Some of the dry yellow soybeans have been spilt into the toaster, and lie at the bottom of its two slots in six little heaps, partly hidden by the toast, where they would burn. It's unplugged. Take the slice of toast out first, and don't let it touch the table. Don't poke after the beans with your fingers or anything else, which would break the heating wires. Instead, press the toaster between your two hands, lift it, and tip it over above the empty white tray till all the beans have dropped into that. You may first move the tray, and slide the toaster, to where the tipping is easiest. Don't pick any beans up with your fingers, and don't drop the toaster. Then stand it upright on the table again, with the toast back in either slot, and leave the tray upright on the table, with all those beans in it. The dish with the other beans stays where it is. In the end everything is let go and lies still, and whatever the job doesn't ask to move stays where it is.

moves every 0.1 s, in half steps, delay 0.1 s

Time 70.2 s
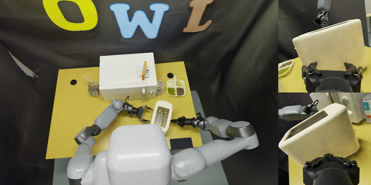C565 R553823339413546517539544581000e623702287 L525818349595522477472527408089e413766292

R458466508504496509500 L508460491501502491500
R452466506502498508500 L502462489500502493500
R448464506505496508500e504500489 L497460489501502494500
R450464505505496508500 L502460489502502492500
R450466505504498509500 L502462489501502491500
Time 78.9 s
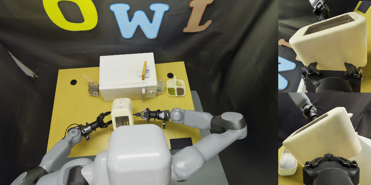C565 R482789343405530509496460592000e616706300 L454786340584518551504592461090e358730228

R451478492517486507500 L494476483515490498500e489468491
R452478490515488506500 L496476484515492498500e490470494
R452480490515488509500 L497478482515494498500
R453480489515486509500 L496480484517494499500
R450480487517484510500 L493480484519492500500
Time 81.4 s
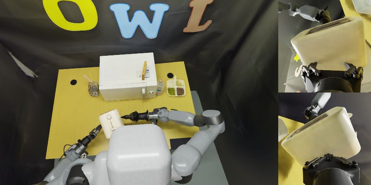C565 R462786337400501496498403524000e602727310 L437786322573481566481587546090e366736213

R490474454516494512500e494500506 L521476476522504506500
R491476453516492512500 L521478476522504506500
R493476454518492513500 L523478474520506505500
R493480454516492512500 L523482474519506507500
R493482454516492512500 L523484474521506508500
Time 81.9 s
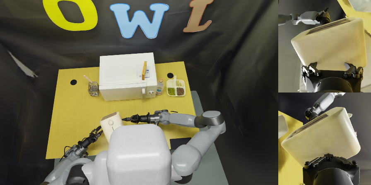C565 R464783332400495495505400507000e603727309 L439784317576477561475576560090e368737212

R492482455516494512500 L523486474521506508500
R492482455516494512500 L523486474519504507500
R489484463509494508500 L518484485513504501500
R489484463509494508500 L516486484512504503500
R490484462513494510500 L519488479516504505500
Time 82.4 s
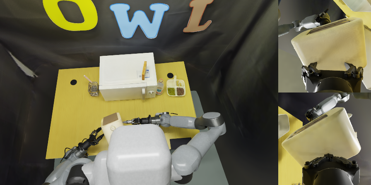C565 R466783327401490494510401493000e603729308 L441784313578474557471566570090e369739211

R489482463508494510500 L518488481512504503500e514512488
R489484468507494509500 L518490485509504501500e518514485
R489484468509492508500 L516488484511504502500
R485484475501494505500 L514490492504504500500
R480484486492494502500 L511490502496504495500
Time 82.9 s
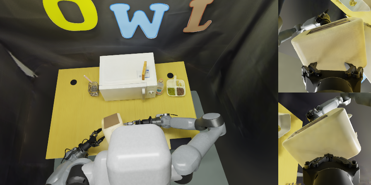C565 R467783324401488492513402485000e603730307 L442784310580473554469559575090e371740209

R480482486493494503500 L510488503496502495500
R479480488496494502500 L510486503499502495500
R479480488493496503500 L509486505497502493500e506504494
R478480489492496502500 L509486505494502494500e505504496
R478480489492494502500 L509486505496502495500
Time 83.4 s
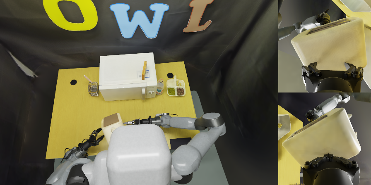C565 R466783326401490493511401491000e603729307 L441784312579474556471564571090e371740209

R478478489492494502500 L510486506497502493500
R479478488493496503500 L510484506499502495500
R479480488493496503500 L511484504497502493500
R479480488493494503500 L511486504494502494500
R479480488492494502500 L511486504494502494500
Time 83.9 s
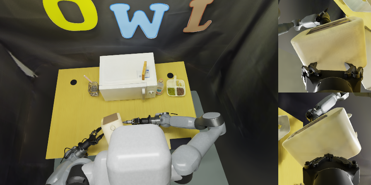C565 R465784328401491494509400497000e603729308 L440784313578474558472568568090e372740209

R478480489492494502500 L511488504494504494500
R478478489492494502500 L511486504497504493500
R478478489495494501500 L511486504497502493500
R480480486498496503500 L512486503
R482478483499496506500 L515486498e494496506
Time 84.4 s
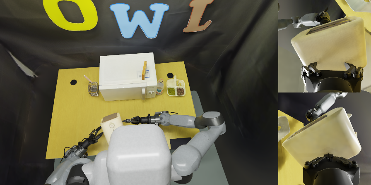C565 R464784330400494494506400503000e603728308 L440784316577476559474573563090e371740209

R483478481499494506500e491498511 L515486495e494496506
R483480481499494506500e491496511 L514484497
R482480480500494504500 L513484498
R482480480500494504500 L514484499
R483482481500494504500 L514484499
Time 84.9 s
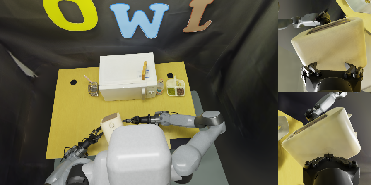C565 R464784330400494494506400504000e602727309 L440784315577476560474574563090e370739210

R483482478500494504500 L514484499
R483482478500494504500 L514484499
R483482478500494504500 L513484498
R483482478500496504500 L513484498
R483482478500496504500 L515484498
R484482476497494505500 L515484498
R484482476497494505500 L515484498
R484482476500494504500 L515484498
